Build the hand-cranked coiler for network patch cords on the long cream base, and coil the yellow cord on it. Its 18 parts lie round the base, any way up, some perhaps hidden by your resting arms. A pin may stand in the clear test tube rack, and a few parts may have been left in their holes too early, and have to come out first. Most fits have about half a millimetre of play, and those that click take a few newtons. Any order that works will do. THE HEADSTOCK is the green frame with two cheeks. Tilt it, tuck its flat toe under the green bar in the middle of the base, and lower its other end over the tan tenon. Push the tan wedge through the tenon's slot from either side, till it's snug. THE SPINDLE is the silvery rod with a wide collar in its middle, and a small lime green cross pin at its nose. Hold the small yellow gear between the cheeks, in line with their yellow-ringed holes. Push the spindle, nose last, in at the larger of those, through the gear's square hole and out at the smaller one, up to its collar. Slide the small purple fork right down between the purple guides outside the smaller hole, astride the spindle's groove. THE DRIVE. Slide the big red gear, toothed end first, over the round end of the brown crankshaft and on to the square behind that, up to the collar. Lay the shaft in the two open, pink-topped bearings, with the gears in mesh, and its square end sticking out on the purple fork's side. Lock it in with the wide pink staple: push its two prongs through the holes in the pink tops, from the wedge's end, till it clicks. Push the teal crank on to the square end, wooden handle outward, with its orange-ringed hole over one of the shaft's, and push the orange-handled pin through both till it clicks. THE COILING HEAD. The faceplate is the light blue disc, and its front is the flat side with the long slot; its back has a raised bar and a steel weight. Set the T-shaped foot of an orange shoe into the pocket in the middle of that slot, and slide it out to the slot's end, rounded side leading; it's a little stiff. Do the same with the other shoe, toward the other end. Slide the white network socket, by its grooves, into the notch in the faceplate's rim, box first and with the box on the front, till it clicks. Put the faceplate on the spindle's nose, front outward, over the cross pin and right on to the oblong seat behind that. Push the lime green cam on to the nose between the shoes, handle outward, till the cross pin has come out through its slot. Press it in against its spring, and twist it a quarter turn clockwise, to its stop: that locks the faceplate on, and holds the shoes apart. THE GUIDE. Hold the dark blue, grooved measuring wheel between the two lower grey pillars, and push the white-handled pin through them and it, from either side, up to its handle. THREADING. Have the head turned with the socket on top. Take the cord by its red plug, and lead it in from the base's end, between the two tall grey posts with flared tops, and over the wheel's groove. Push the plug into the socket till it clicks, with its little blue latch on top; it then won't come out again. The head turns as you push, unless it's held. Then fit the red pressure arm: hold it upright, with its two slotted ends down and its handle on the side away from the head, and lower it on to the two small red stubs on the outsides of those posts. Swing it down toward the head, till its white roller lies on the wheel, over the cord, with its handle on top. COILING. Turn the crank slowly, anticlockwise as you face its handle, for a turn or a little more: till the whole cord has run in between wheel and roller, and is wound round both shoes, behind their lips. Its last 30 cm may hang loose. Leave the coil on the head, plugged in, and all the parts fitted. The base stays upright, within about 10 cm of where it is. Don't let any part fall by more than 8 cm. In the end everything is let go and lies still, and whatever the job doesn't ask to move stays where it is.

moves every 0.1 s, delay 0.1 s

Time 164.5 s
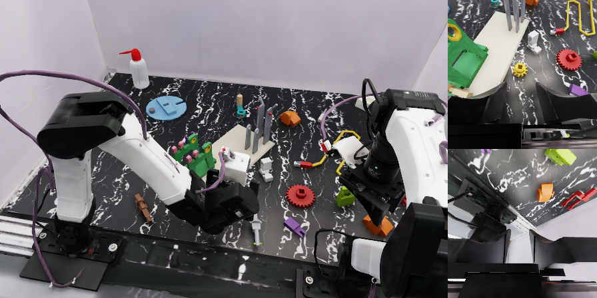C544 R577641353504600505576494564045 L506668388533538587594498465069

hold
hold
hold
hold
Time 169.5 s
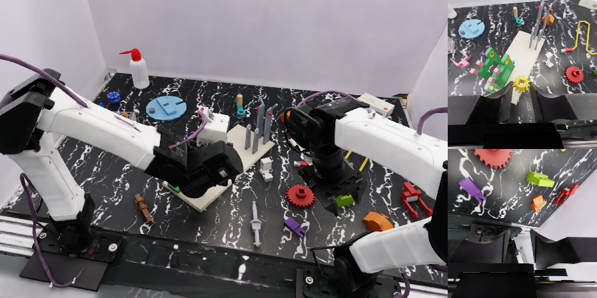C544 R562649365535591521585459534049 L490645394522540589597502475039

R485512509520512495500 L452485495501500505490
R484511509521511496500 L450485496501499504490
R483512508521510497500 L449487497501499503490
R485511507520509498500 L452491496501499504490
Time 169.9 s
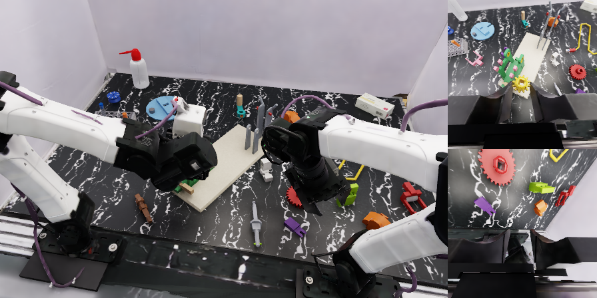C544 R554652366538586534586453522049 L477639393523540589597501474039

R482511507523509500500 L455494497501500502490
R478511507525509502500 L460495498501500501490
R473511506528507505500 L472500499
R472511505529507507500 L485500499501500501490
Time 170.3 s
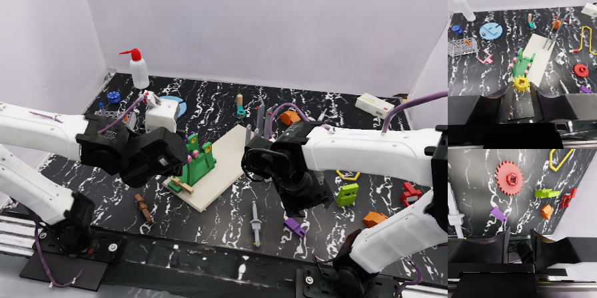C544 R545655367537580547588453511049 L466635392524539589597498474039

R473510504529506510500 L494504499
R473508504528506512500 L496505499500500503490
R472507502527505515500 L496505500500499503490
R472505501527504517500 L496505500500499503490
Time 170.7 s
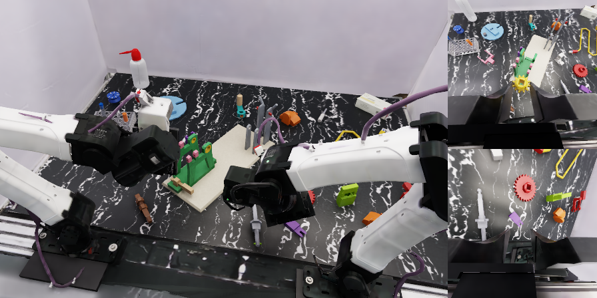C544 R534659365528572564593463501049 L465635392525539589597498474039

R472505499525502518500 L496505500
R473503498524501519500 L496504500
R472502496523501521500 L497503500
R471501494522500522500 L497502500
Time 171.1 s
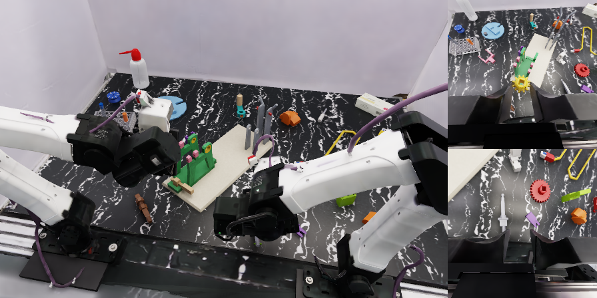C544 R525661363516565575598478497049 L465636392524539589597499475039

R482500498517501517500 L498502500
R486503499514500515500
R490505500512500513500
R489507497511498511500
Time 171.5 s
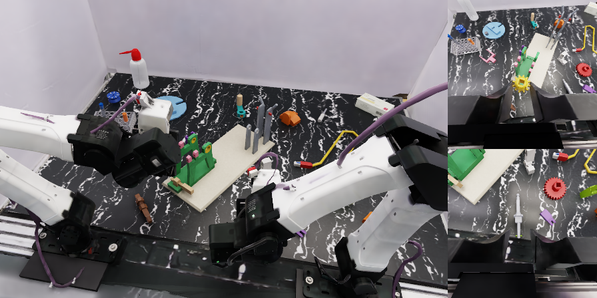C544 R517662359504557582600498497049 L464636391523539589597500475039

R492506498510498508500
R499506502508499504500
R505506505507500501500
R509507506506500498500
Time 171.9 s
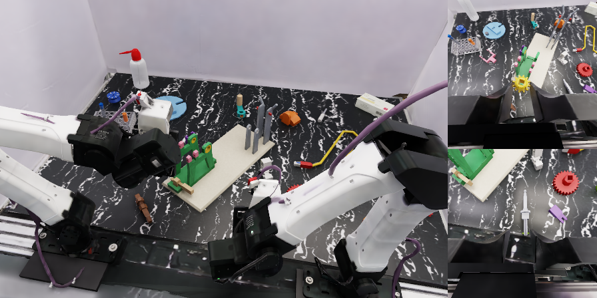C544 R514665357499555583600505498049 L464636392523539589597500475039

R509507506506499497500
R510507505506499496500
R510507505506499496500
R510507505506498495500
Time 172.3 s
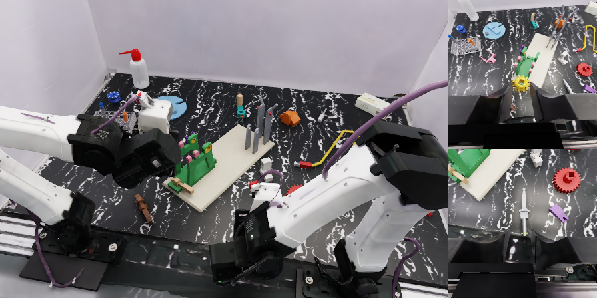C544 R515668357500555583600503498049 L464636392523539589597500475039

R509504505506498496500
R508501505506498497500
R507499505506498497500
R508499505506498497500
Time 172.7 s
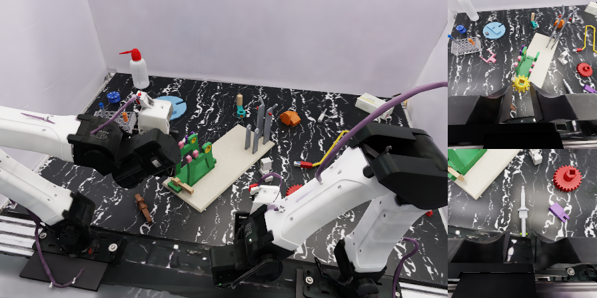C544 R515669357500555583600503498049 L464636392523539589597500475039

R509499505506498496500
R509498505506498496500
R507498505505499497500
R505497504504499498500
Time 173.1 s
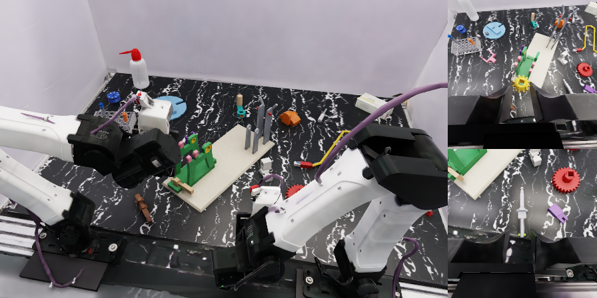C544 R516669358500553585600502499049 L464636392523539589597500475039

R503498502
R503499501
hold
R502500500
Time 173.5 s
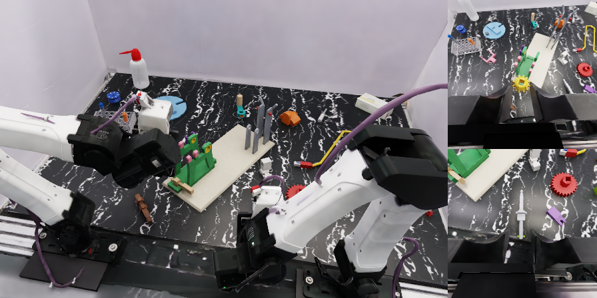C544 R517669358499550586600501500049 L464636392523539589597500475039

R502500500
hold
hold
hold
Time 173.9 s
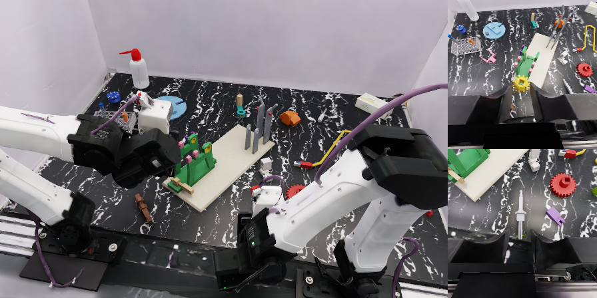C544 R517669358500550587600500500049 L464636392523539589597500475039

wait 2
R495501502499498504500
R489502505500496507500
R488502507500494510500
R485500508500493512500
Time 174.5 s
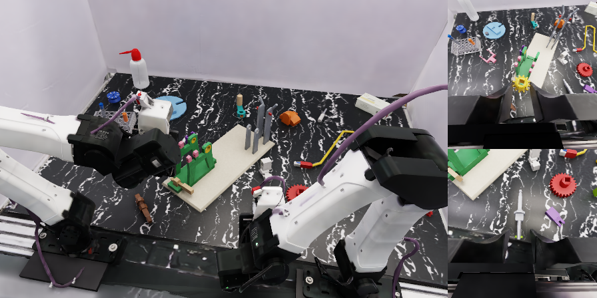C544 R518670359498551586600501502049 L464636392523539589597500475039

R487501512501495509500
R489501514501497506500
R490502514501498504500
R491502512501500502500
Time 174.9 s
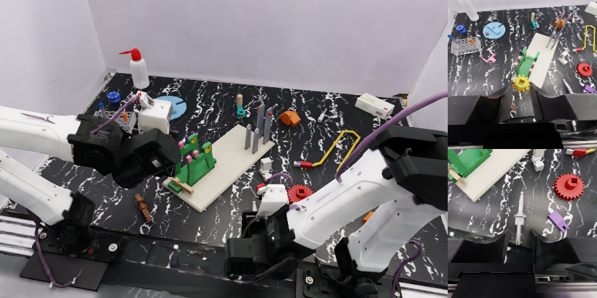C544 R518672362493550586600504506049 L464636392523539589597500475039

R491501510501501501500
R491501509500503500500
R493502509500504499500
R491500510500505500500
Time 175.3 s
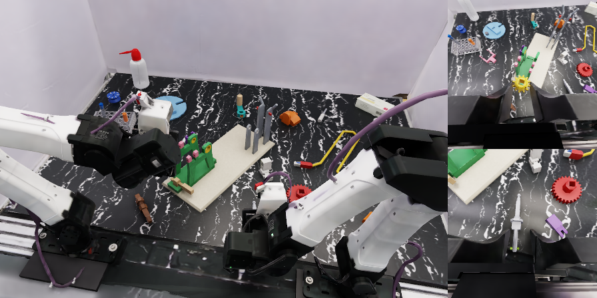C544 R520674365498550586600499503049 L464636392523539589597500475039

R488498509500504502500
R487496506500502503500
R488496504500501504500
R488496502500500504500
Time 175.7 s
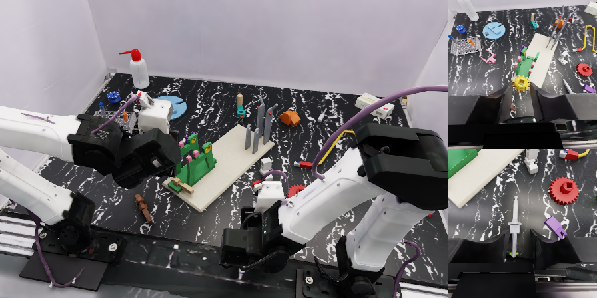C544 R520674366501550586600497500049 L464636392523539589597500475039

R488496502500500504500
R488496502500500504500
R489496502500500504500
R491497502500500504500
R494499501
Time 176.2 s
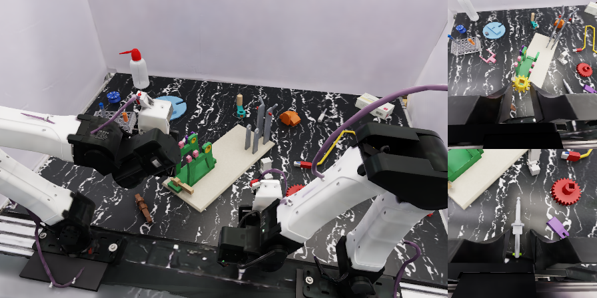C544 R518673367500550587600500500049 L464636392523539589597500475039

R497500500
hold
hold
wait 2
R500501499500500500460
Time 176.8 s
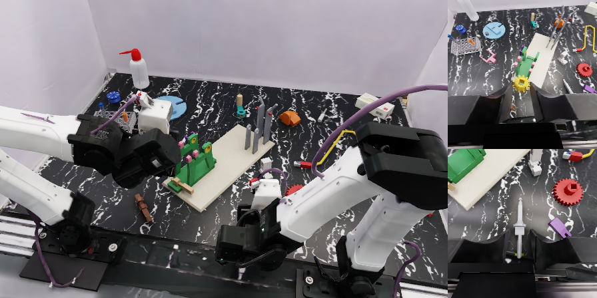C544 R517673367500550587600500500049 L464636392523539589597500475039

R500501499500500500460
R500501500500500500462
R500500500500500500481
R500500500500500500481
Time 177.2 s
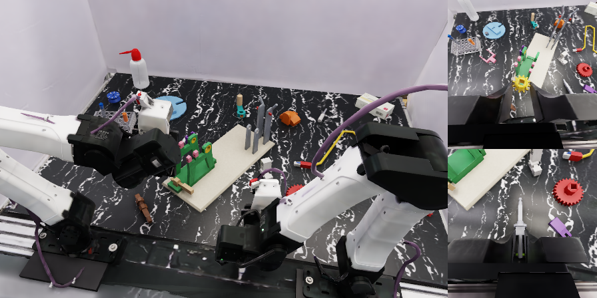C544 R517673367500550587600500500020 L464636392523539589597500475039

R500500499500500500481
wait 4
R500486501500499498490 L502503501492498498490
R501472501499498496490 L505507502484496497490
R491463506501492499490 L507507505478493495490
R484460511504485502490 L509503506475492492490
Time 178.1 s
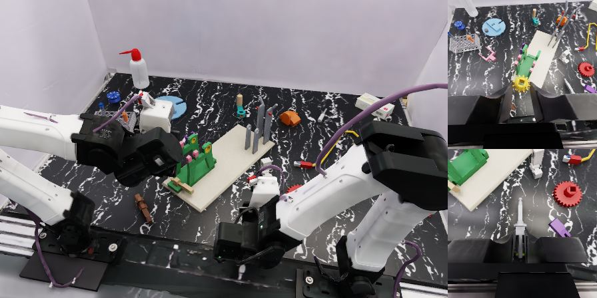C544 R515670367498550587600501501020 L464638392520544587598500478039

R487471512504485501490 L509499502479494491490
R488481515505480498490 L510499501477493490490
R490490516506476494490 L510500502475492490490
R492493518508472492490 L511498506473489490490
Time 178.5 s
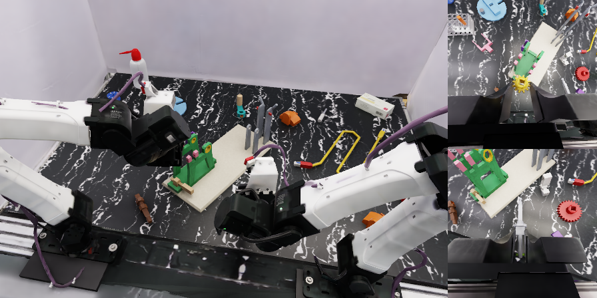C544 R512660372485546587599503516020 L466639396514560578599489490039

R488488518510469492490 L511498506472489489490
R483486517511466493490 L512498504471489488490
R481485517512465493490 L512498503470489488490
R481485517512464494490 L512497502470489488490
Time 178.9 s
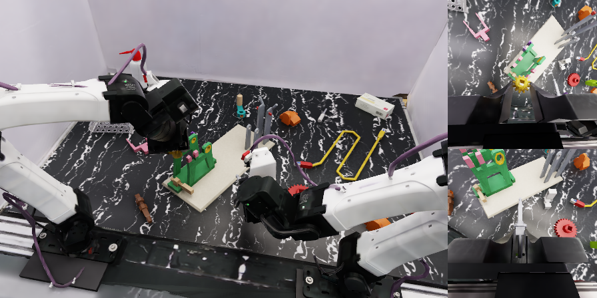C544 R512658379468543584592494538020 L468640401509576564598481509039

R480484516513463494490 L512496501471489488490
R479482516514462496490 L512496500471489488490
R478480516515462496490 L512495500472488487490
R477480520514466497490 L512494501472488487490
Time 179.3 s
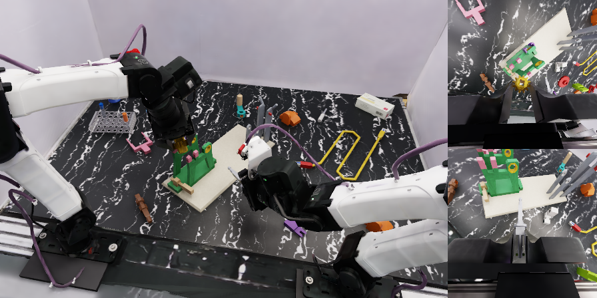C544 R511657385453542578581485557020 L470640404508587548595478524039

R477481524514471498490 L512493501472488487490
R474483526511479500490 L512491501472488487490
R471477530511487503490 L513491501471487487490
R473473522510491505490 L513490501471487487490
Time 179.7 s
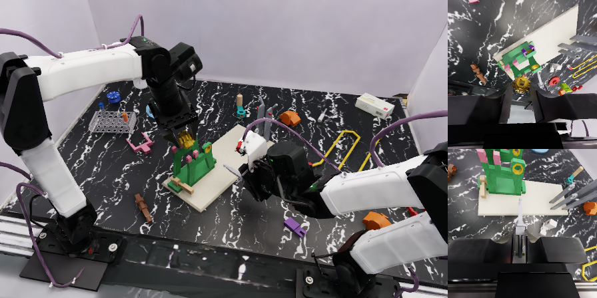C544 R510660394443545569567478570020 L473641409511596525587478544039

R480474514509494506490 L513489501471487487490
R486476506509494506490 L512488501471487487490
R489479504508495506490 L512487500471486487490
R489479504508495506490 L513486502472486487490
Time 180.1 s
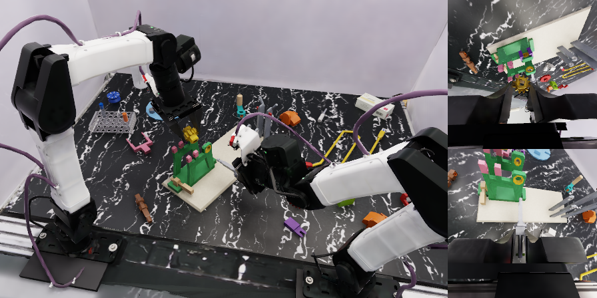C544 R507658396441543568566477571020 L476641413517598505579483559039

R489480504507495506490 L514486503472486487490
R490480503507495506490 L514490505475487487490
R490481503507495506490 L513493506478488487490
R491482504506496505490 L511494504482490489490
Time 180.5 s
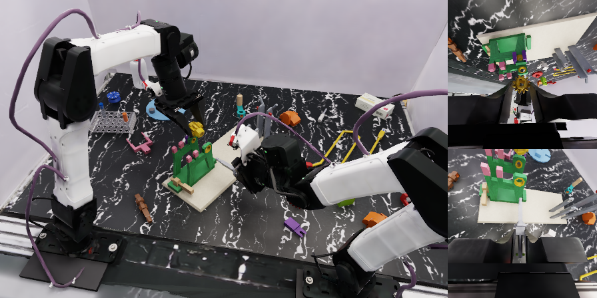C544 R506657396440542568565477572020 L479642417524597490571490570039

R494484503505498504490 L508495501487493491490
R496488502504499503490 L506495498491495493490
R498491502503500502490 L504495496493496494490
R499495502 L503497496494496495490
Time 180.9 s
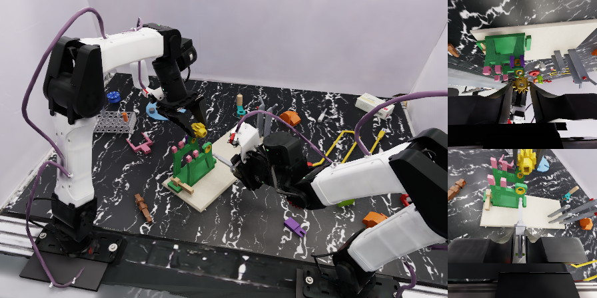C544 R505654397436536568564476573020 L480644419528595484567493574039

L502500495494497495490
L501502495494497496490
L501502496494497496490
L501499497495497496490
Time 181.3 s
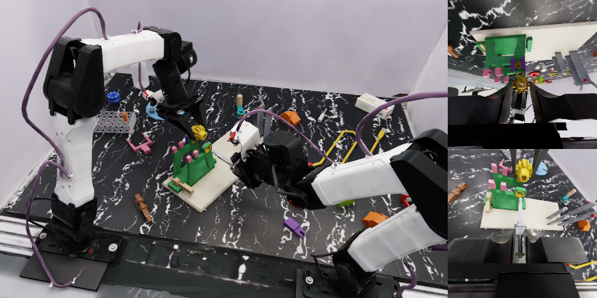C544 R504653397436535568564475573020 L480647419528595483567494574039

L501497497495497496490
L501496496495497496490
L501495496495497496490
L501495496494497496490
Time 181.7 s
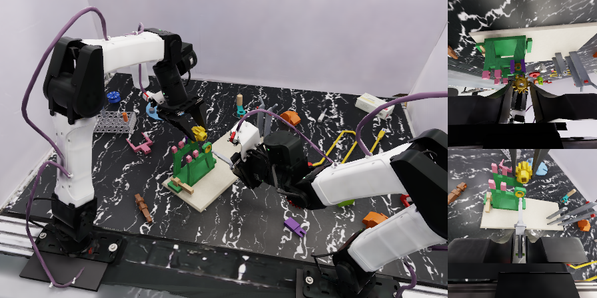C544 R504653397436535568564475573020 L480647419528594483566494575039

L501494496495497496490
L502495496496498497490
L501496495497499498490
L501497495
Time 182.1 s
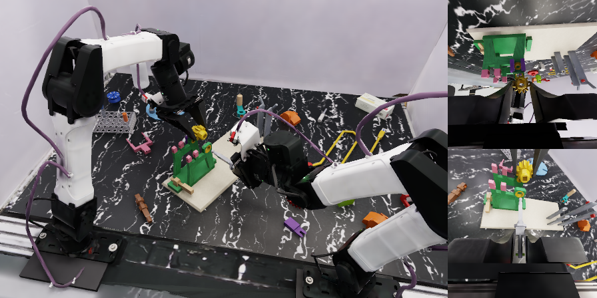C544 R504653397436535568564475573020 L480646419532593481564494577039

L500498496
L499499498
hold
R500502499
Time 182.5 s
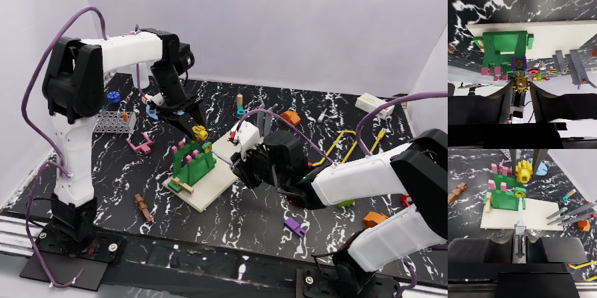C544 R504653397436535569564475573020 L480646418532592479564495577039

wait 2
L500499499
L501499498501501500490
L501502498500501501490
L502504498499502501490
L502506497498502501490
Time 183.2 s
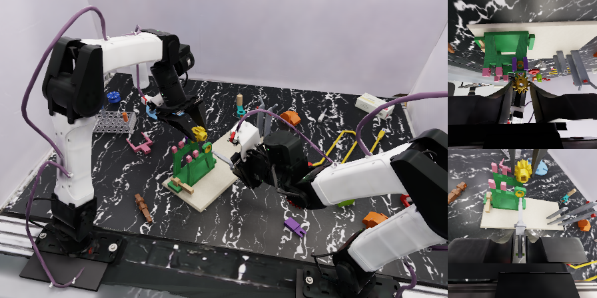C544 R505653397436536568564475573020 L480646417532592478564496577039

L502506497
L502506498
L502506498
L501506499
L501506499
L501506499
L501504499
L501502499
hold
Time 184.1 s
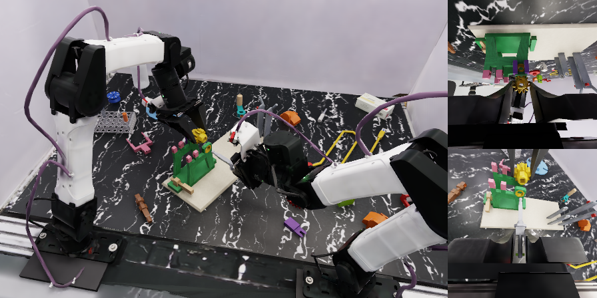C544 R505653397436536568564475573020 L480648417531592477564498577039

hold
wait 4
L500502500
L500504500499500501490
L500506500
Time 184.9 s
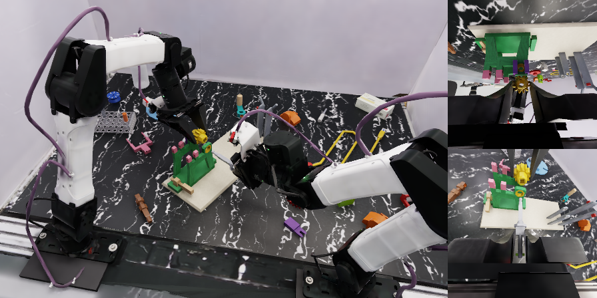C544 R505653397436536568564475573020 L480648417530592477565498576039

L501507501498500502490
L501507501
L500507501498500502490
L500504501
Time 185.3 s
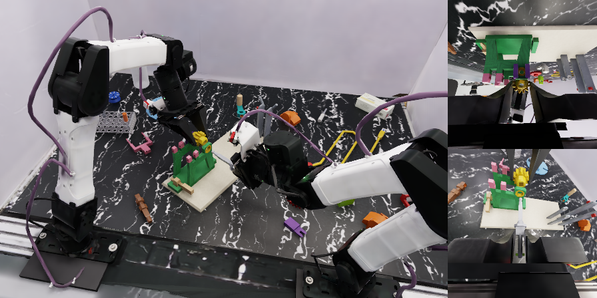C544 R505653397436536568564475573020 L480651417529592474565501576039

L500502501
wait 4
L500503501500499501490
L500506501499499501490
L500507501498500502490
L500509501498500502490
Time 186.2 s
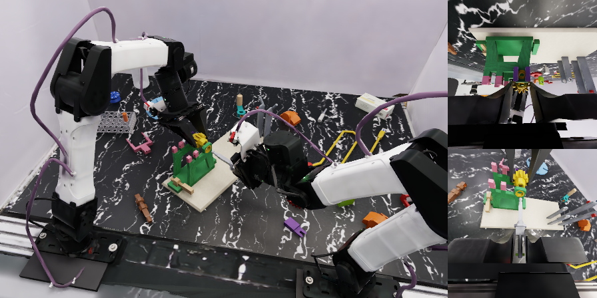C544 R505653397436536568564475573020 L480652417528592473565502576039

L500510501497500502490
L500507501
L500504501
hold
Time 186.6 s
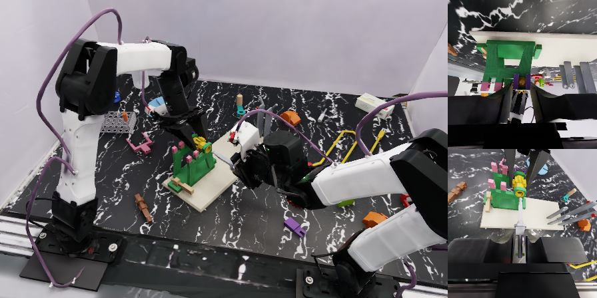C544 R505653397436536568564475573020 L480655417526592470565506576039

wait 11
L501500502
L501499502
L501499502
L501499502
L501499502
L501499502
L501499502
L501499502
L501499502
hold
hold
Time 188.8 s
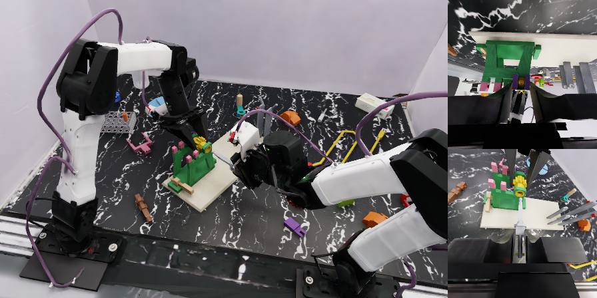C544 R505653397436536568564475573020 L480655417527592470565506576039

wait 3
R498500500498499501490
R495500501497498502490
R494499502496498503490
R494498503496499504490
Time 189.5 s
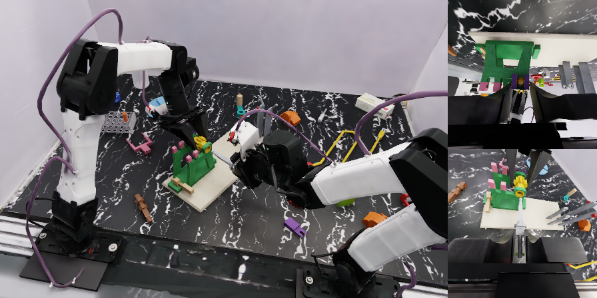C544 R504653397436536568564476573020 L480655417527592470565506576039

R495499501497499503490
R496500499497499502490
R496500499498498502490
R497499499498498502490
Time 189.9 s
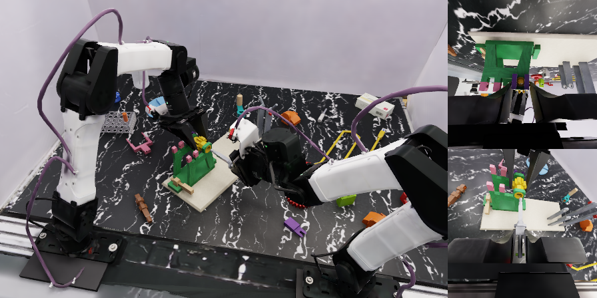C544 R504653398436536568565478573020 L480655417527592470565506576039

R497499498498498502490
R497499498498498502490
R497499499
R498499499
